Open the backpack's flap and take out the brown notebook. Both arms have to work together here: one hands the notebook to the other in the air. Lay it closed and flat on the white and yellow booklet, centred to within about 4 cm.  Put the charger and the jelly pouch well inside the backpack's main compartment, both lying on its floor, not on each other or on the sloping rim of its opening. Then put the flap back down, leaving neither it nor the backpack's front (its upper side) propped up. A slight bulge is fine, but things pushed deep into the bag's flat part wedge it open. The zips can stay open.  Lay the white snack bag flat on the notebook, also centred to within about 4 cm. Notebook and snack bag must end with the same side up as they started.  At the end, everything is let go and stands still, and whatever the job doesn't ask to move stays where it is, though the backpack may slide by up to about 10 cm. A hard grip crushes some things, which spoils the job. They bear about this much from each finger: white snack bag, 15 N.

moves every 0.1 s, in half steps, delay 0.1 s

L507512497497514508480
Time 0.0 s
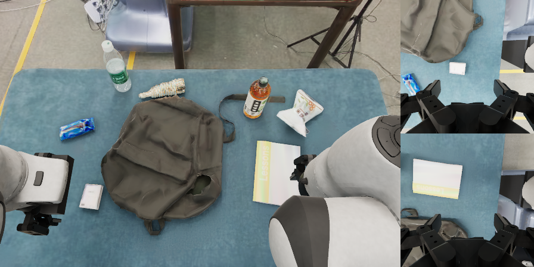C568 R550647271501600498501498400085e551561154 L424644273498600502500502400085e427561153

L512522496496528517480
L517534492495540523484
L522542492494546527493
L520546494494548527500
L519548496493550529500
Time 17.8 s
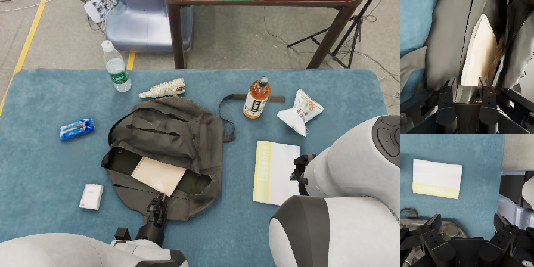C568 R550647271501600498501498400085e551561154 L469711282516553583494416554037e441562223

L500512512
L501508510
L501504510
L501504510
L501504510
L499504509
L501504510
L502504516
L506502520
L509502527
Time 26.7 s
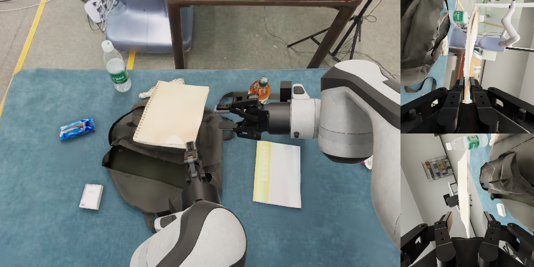C568 R509648321405528516522592468050e552558217 L492645302485534593483407532008e431553182

R502496504504500505500 L501492498
R505500503 L500492496
R505502503 L500494493
R503504502 L499494494
L496494495
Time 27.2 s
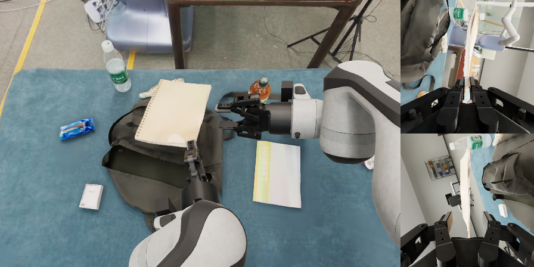C568 R510647322405525517519593470050e552558217 L493644302487534593480407531008e431553182

L495498497
L493500496
L495502497
L495502497
hold
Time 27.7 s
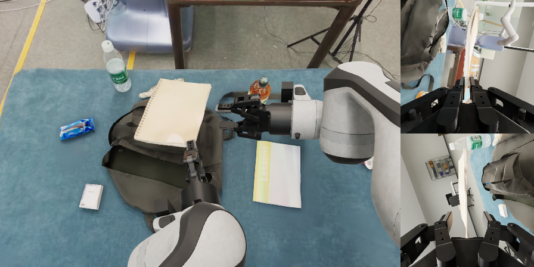C568 R510648322405525517519593469050e552558218 L493644302487533594480407530008e431553181

hold
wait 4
R478506505
R457512511
R444516514
R440522516
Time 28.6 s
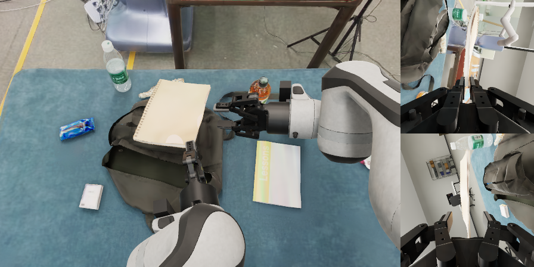C568 R507647322404524516518594470050e552558218 L492644302487533594480407530008e430553181

R446524518
R464520515
R474518514
R480516513
R480514513500504496500
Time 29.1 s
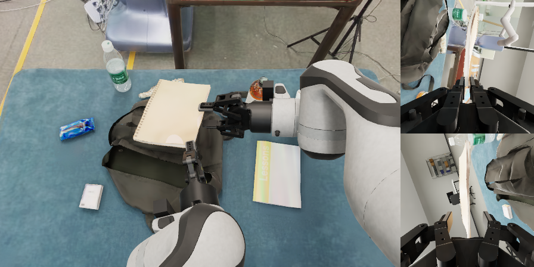C568 R499650324404523515518593469050e549559221 L492644302487533594480407530008e430553181

R478514512
R476514511
R476514511
R479514510
R486512510503502495460
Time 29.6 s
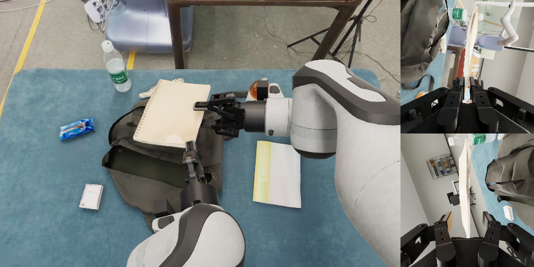C568 R496651325404523515518593469050e549560222 L492644302487533594480407530008e430553181

R492510509503502495460
R495510508502504497460
R495510508500504496463
R496510507500502496473
R495508504500502496482
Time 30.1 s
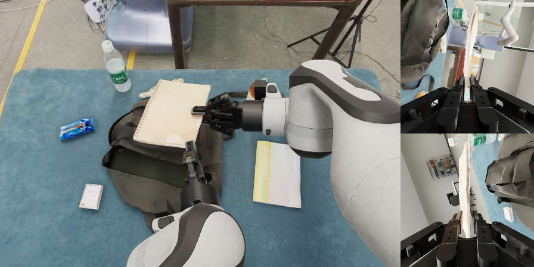C568 R495651325404524516518593469014e548560223 L492644302487533594480407530008e430553181

R496504502501502498491
R496502502501500498491 L503502499
R499502502501500498491 L506502499
L506502499
L507502497
L507502497
L507502497
L506502499
L507502497
L507502497
L507502497
L507502497
L507502497
L507502497
L507502497
L507502497499502502532
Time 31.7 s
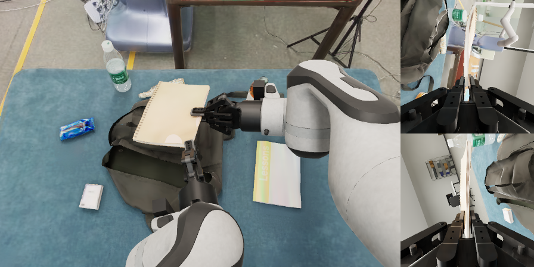C568 R494652326404524517518593469009e548560223 L492644302487533593480407530008e430553181

L507502497499502502532
L506502499499502502530
R499494497 L499502502497500501521
R502490497 L492502505497498501513
R502490497 L490502505
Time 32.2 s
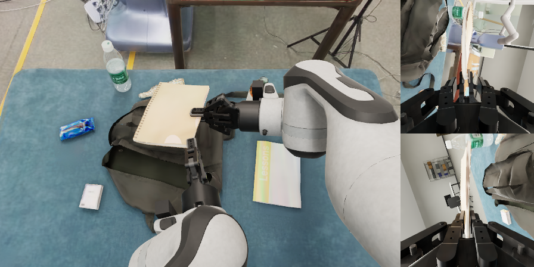C568 R494653326405526517520593470009e547560223 L494643301488533594481407530038e430553181

R502492497 L490502505
R503492495 L492502505
R503492495 L496502502
R505494496
R504496498
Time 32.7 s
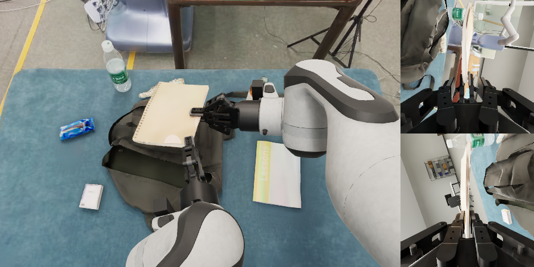C568 R494653326405526517520593470009e547560223 L492644302488533593481407531040e430553181

R504498498
hold
L502492471
L505484441
L506472416
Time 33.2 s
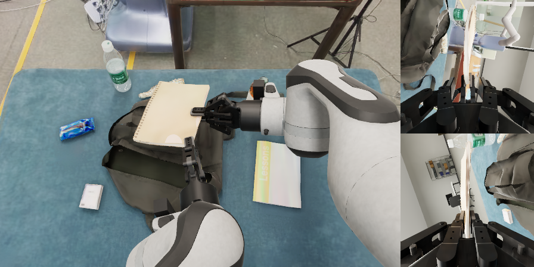C568 R494652326405525517519594470009e548560223 L493644301487535593481407532040e430553180

L483484415497494493500
L453498425490484489500
R525514490501500498491 L430516450487478487507
R551528483504498498491 L422528474484478488507
R573542475506498499491 L423536486483478486500
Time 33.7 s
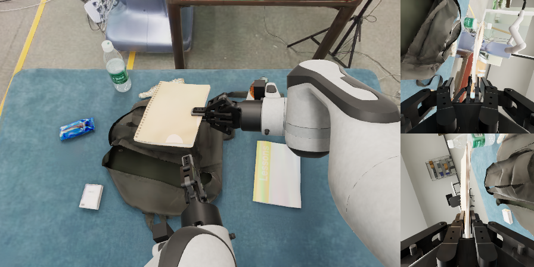C568 R496652326405525517519593470009e548560223 L491644290483542589473411537045e425555172

R565540477507498497491 L441530493488484490500
R566544476508496498491 L445532493488484490500
R565546473509494497491 L443536492486484489500
R572550470509494497491 L438540493483480486500
R557542475509494497491 L447532494488484490500
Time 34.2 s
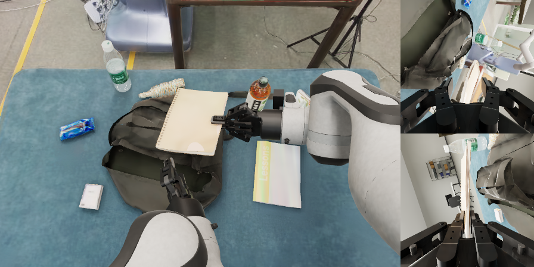C568 R509658323405525518519594472009e551561225 L482650290477553582461418542047e423555172

R559544474509494497491 L443532497488484490506
R562546473511494498491 L441536495486484489506
R571550472511494498491 L436542497483480486500
R556544476509494497491 L446534496486484489500
R561546475509494497491 L446536496485484490500
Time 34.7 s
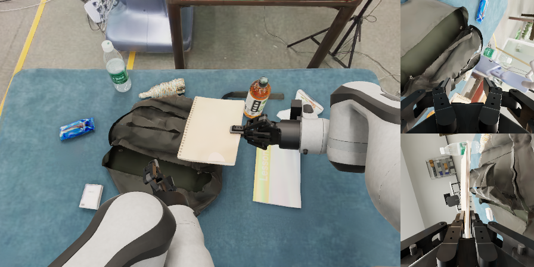C568 R521665319405525518520595476009e554563229 L473656290474562574451426545053e422554173

R564546474509492497491 L444542495483482489500
R571550474511492498491 L439548494481480488500
R558542480509494497491 L450542496485484490500
R563544483509494497491 L450544496483484489508
R564546482511492498491 L448548495481482488508
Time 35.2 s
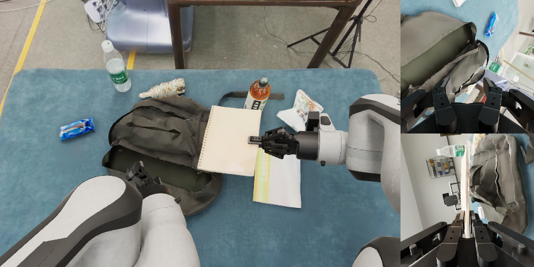C568 R534672314405525519521596480009e558566233 L464661291471571564440434546054e421554175

R572550480512490496491 L441552495480480487505
R559542486509492497491 L453544496485484490500
R564546486509492497491 L451546495483484489500
R565548484509490497491 L451548495481484488500
R574552481511490498491 L445554493480482487500
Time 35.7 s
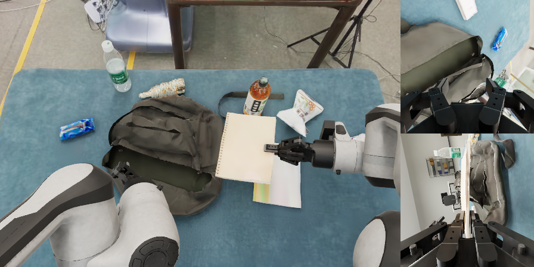C568 R545678311405525519522596483009e562569237 L457667292471578555432443545061e421554177

R560544484508490498491 L454546494483486489500
R565546484508492498491 L454548494483484489507
R567550481511490498491 L455550492481482488507
R575554479511490498491 L449554494480480487500
R560544484509490497491 L458544495483486489500
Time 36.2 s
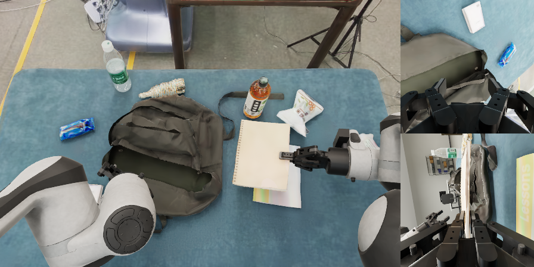C568 R558686308405526518524596488009e568575243 L448674292473586542422454543068e420553182

R563546483508492498491 L456544498483486489500
R567548481511490498491 L455546500481484488500
R575552479511490498491 L450550501480480487500
R561544482510490499491 L460542503485484490500
R540532490507492500491 L453550503481482488507
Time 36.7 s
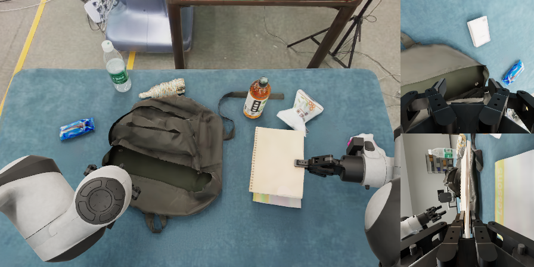C568 R569692304405526518525596492009e574581247 L440680291476592531415465539068e420553187

R518520495506492499491 L444558502478478486507
R503512499504490498491 L451552502480482487500
R497508501504490498491 L443558504478480486500
R496506500504492498491 L440562504475478484500
R497508498503492499491 L455554504479482489500
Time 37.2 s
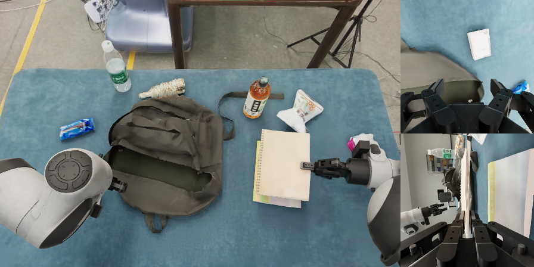C568 R575695303405526518525597494009e577585248 L429688292483597516407479530075e421553195

R497508498503494499491 L453556506479482489506
R497508498 L459556505479482489506
R498506499 L461554501479484489500
L472544499483488494500
L478538498483490496500
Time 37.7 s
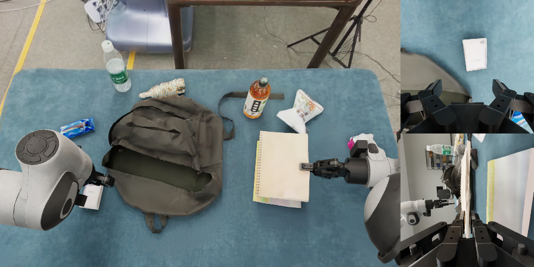C568 R574696303405526516526597495009e577585249 L419696293492600503402492519081e423555206

L482534495483492496500
L483532494482492495500
L482528491482492495500
L482526491483494496500
L485524490485494497500
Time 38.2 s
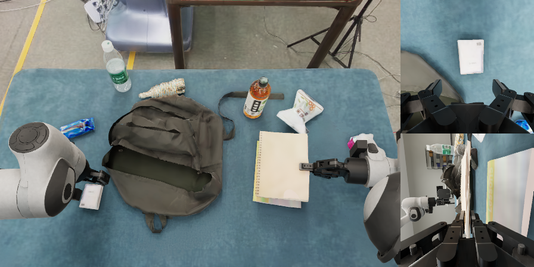C568 R574696303405526515526597496009e577586249 L415700295496600497401496514081e426556213

L486524489486494496500
L487522487486494496500
L490520486486494496500
L494516487488496497500
L500512486489498498500
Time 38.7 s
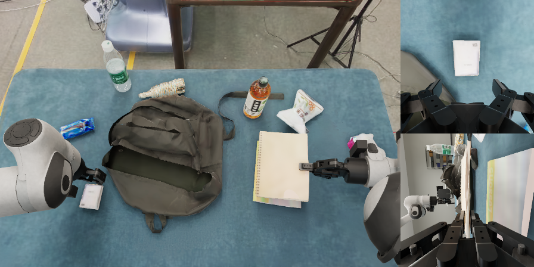C568 R574696303405526515526597496009e577586249 L412702295498600494401499511081e427558217

L504510486489498498500
L505510484489500498500
L505510484491500499500
L505508489493500500500
L504506493
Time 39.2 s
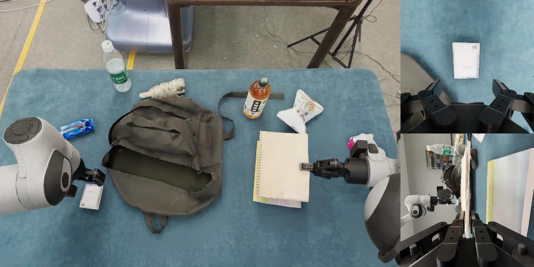C568 R574696303405526516525597496009e577586249 L411703294499600491401500510081e427558218

L502502497
hold
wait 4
R498510489 L499520497
R497518479 L499542494
R496534481 L498554492
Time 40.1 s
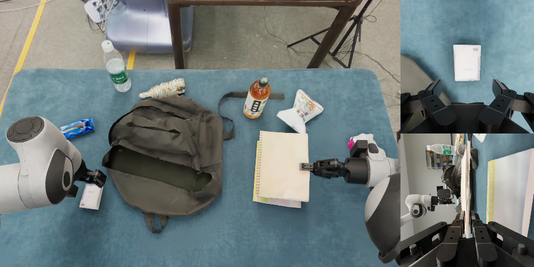C568 R574696303405526515525597496008e577586249 L412704293499599489401500510081e428559219

R496548483 L496560495
R498546492 L494546498
R500554496 L493538500504504500500
R502556501 L493530503504504500500
R504554505 L494524506506504499500e488510519
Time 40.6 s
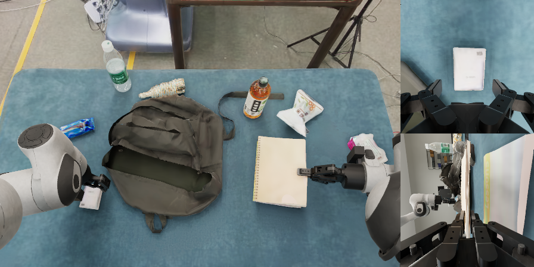C568 R573700300404525515524597494008e578587250 L412712291499599487400501509081e430562226

R505548508 L494524506506504502500e485510519
R508542510503500495491 L491524506506504502500
R509538513503500492491 L490522505505504503500
R510534514503500492491 L490520505505504503500
R507536514503500492491 L491514506505506503500
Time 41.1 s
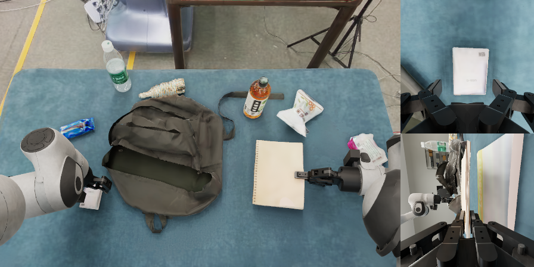C568 R573705299405526515525597494008e579589251 L412716291501599487400502508081e428563229

R507540512503500492491 L491508506505506503500
R507540512503500492491 L492504509505506503500e484502502
R505536510503500495491 L492502509506504502500e483500501
R505530510 L489502510505504503500
R506526513503500495514 L488500507507502504460
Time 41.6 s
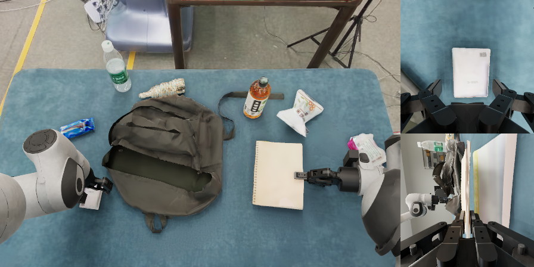C568 R573707299405528515527596494008e579590252 L412718291501599487400502510081e427564230

R506526513503500495511 L494500506505502503460
R506524513503500495511 L499500502503500502460
R504524512 L502502497502500501460
R503520509 L500502496500500500460
R500514507 L500502496500498500460
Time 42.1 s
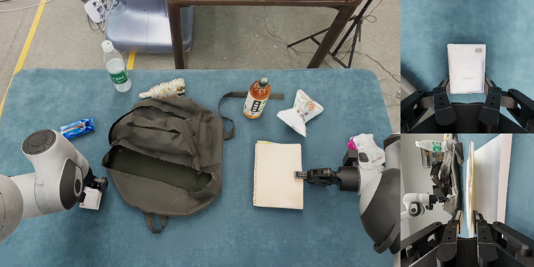C568 R574709300405529515528596495020e579591252 L411717292499599489401500511052e426564230

R500506504 L500502496500500500460
L500502496500500500460
R502496501 L500502496
R503494499 L500502496
R503494499 L500502496
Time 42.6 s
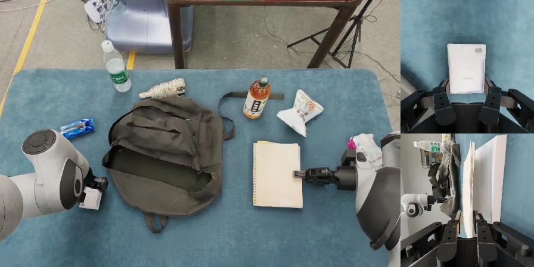C568 R574711301406529515529596495020e579593254 L411717292499599490401500511052e426564230

R501494498 L500502496
R501494498 L500502496
R501494498 L500502496
R501494498 L500502496
R499494497 L500502496
R498494499 L500502496
R497496498 L500502496
R497496498 L500502496
R497498498 L500502496
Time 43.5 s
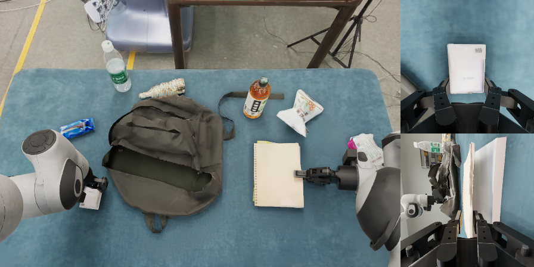C568 R574710301406530515529596496020e579592253 L411717292499599490401500511052e426564230

R498498496 L500502496
R498498496 L500502496
R498498496 L500502496
R498498496 L500502496
L500502496
L500502496
L500502496
R505504508498500489511 L502472494
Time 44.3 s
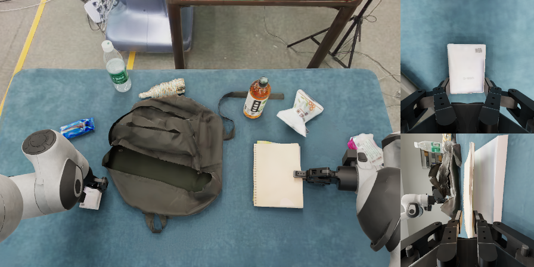C568 R574710300406529515529596495020e579592253 L411717292499599490401500511052e426564230

R510508514495500478511 L502442494
R512510515495500475508 L502432494
R523504512495500478500 L511412490500494500490
R534504506496500483500 L523402486498488499490
R551506495498500489500 L531414482500474500490
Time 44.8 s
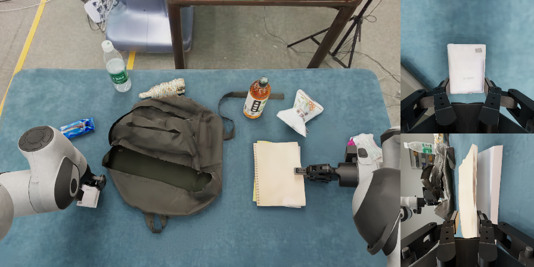C568 R576710303409538515538592494031e576589253 L411712293498600490400499510052e426561225

R561508487497498493500 L535428479500462500490
R569502485497496491500 L536446478500454500490
R575496486498496489500 L534456477500450500490
R579476489497494479504 L533462478499450502490
R581458488496492469500 L533464478499452502490
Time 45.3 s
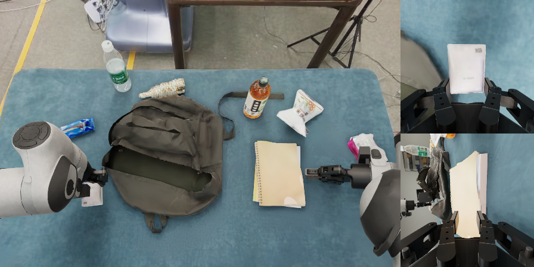C568 R585709301412544517543590493031e577588251 L416703292499600492401497484052e425557216

R565458492496492469500 L529466481500462500490
R563448495497492465500 L529466481500464500490
R560446491496492462500 L532466480500460500490
R549460486496494466500 L529470481498466499490
R551456483494494465505 L534468481498466499490
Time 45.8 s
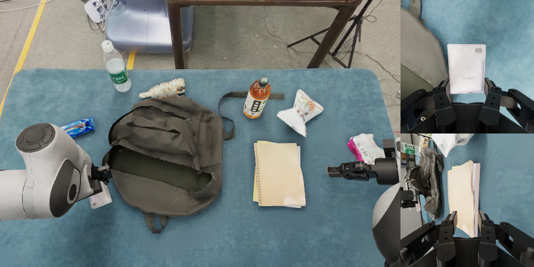C568 R598700301421559514559580495035e575580245 L420701291499600494409496458052e425556212

R558454480495494463505 L536468481498462499490
R551462480496496466500 L532470483498468499490
R533476486496498476500 L536468481500464500490
R518492487497498486500 L539468480500458500490
R508506488495498492500 L542466479500452500490
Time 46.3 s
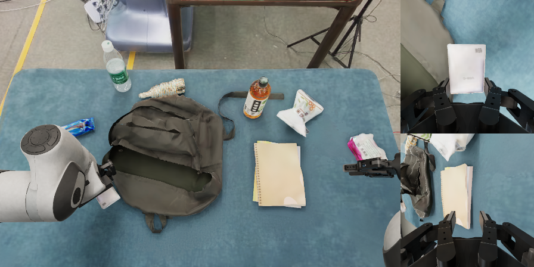C568 R606691299432572513572569495040e571572238 L424699290499600495421496438052e426555209

R508514488494496494500 L545466479500450500490
R508516491493496493500 L545468479500448500490
R510514492495496492500 L543470478500448500490
R509510497496498495500 L543472478500448500490
R506508499 L543474478500448500490
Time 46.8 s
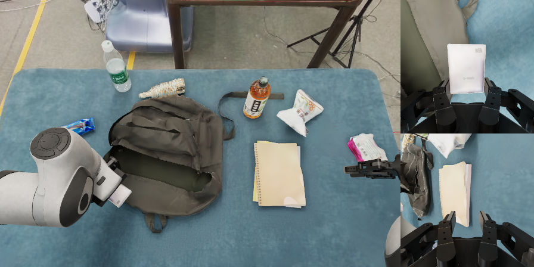C568 R607691298433573512573568495040e570571237 L431696289499600497446497416051e426555206

R504506500 L542474479501448498490
R503504502 L542476479501448498490
R502504501 L542478479501446498490
R502504501 L543480480501446498490
L545482481502446497490
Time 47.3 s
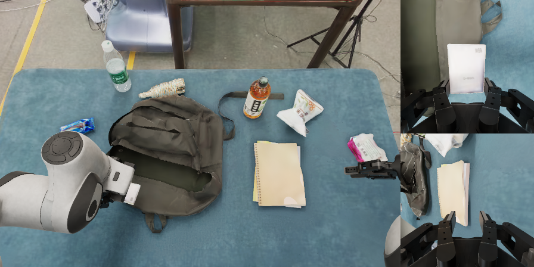C568 R607692297434574511574567494040e570571237 L437695287499600498477498403051e427554203

L546484484502446497490
R502500504 L546486484503446495490
R502498504 L547488485503446495490
R502498504 L547492485503446495490
R502498504 L547492485503446495490
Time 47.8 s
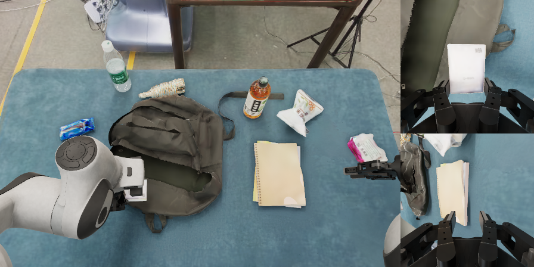C568 R607692297434574511574567494040e570571237 L444695285499600499511499401051e428554202

L547494485503444495490
L547496485504444493490
L546500487504444493490
L546502487503446495490
L546504487502446494490
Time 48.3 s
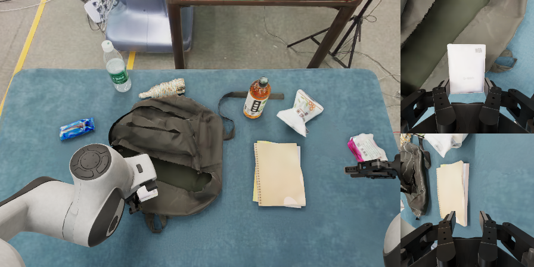C568 R607692298434574511574567494040e571571237 L451696284499600501544502410051e430554202

L547506490502446494490
L547508490502444494490
L547510490502444494490
L544510490502448494490
L540508493502454494490
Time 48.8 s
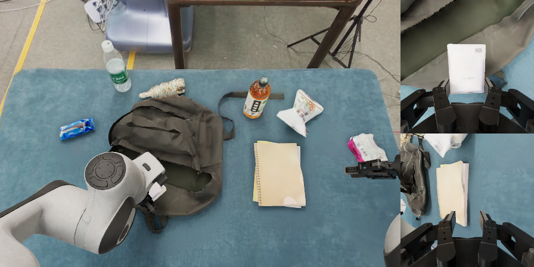C568 R608692298434574511574567494040e571571237 L457698282500600503572503431051e431554202

L535508494502460494490
L527504496500472496490
L524502496499476494490
L524502496499476494490
L525502497500472496490
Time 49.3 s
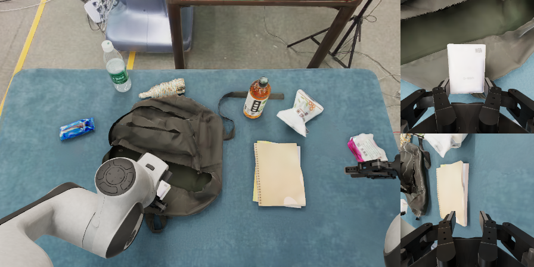C568 R608692298434574511574567494040e571571237 L462700281500600504585502447051e433555204

L528504497500472496490
L524502496500480496490
L518500497499490497490
L513498499499494497490
L510498499
